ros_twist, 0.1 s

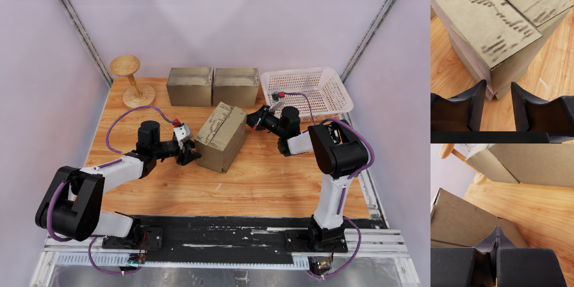R 449 -85 108, 68 72 -11, 47 -55 -69, 0. L 293 100 114, 36 -87 -33, -92 -39 2, 38. Camera -117 14 859, 51 2 -86, 2 -100 -2

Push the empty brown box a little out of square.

right_twist: {linear: {x: -0.032, y: 0.015, z: 0.001}, angular: {x: 0.01, y: -0.02, z: -0.36}}
right_gripper: {position: 0.000}
left_twist: {linear: {x: 0.021, y: -0.015, z: -0.002}, angular: {x: 0.02, y: 0.00, z: -0.26}}
left_gripper: {position: 0.038}
